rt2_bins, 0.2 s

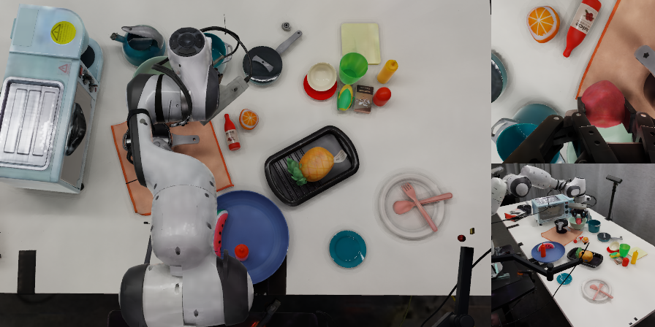R 731 41 146, 0 0 -100, -67 74 0, 42. Camera 302 -82 1384, 21 1 -98, 2 -100 0

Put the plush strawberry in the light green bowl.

0 138 152 129 129 127 131 247
